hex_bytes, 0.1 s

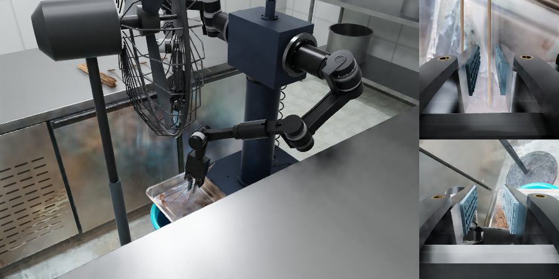R -124 781 1276, 5 61 -79, -66 61 43, 28. L -80 1159 1290, -17 98 10, 84 20 -50, 17. Camera 1522, 0 56 83, 100 0 0

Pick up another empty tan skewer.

800800800800800800A707FD80480E800800800CE9
